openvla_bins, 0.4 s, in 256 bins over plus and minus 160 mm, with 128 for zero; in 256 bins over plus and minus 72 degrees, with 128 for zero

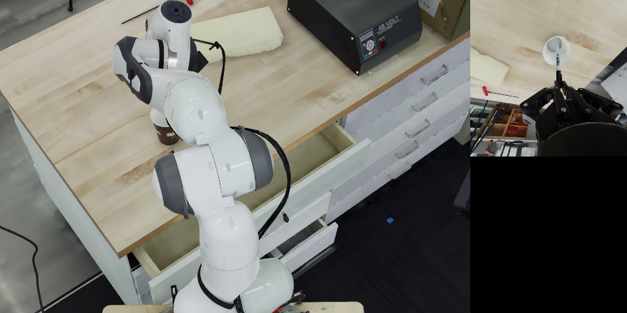R -227 -189 1811, -28 37 89, -58 67 -46, 14. Camera 1777, 0 -56 -83

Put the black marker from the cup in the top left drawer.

175 133 105 114 151 170 0
